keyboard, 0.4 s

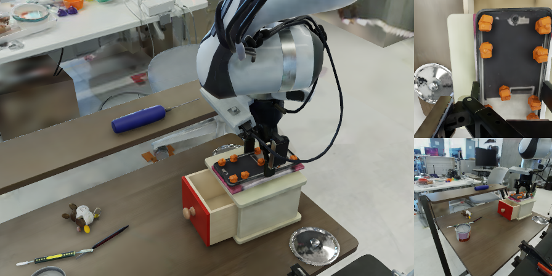R 102 599 708, 0 100 -2, -45 2 90, 74. Camera 732, 0 60 80, 100 0 0

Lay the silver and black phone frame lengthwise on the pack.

> x11
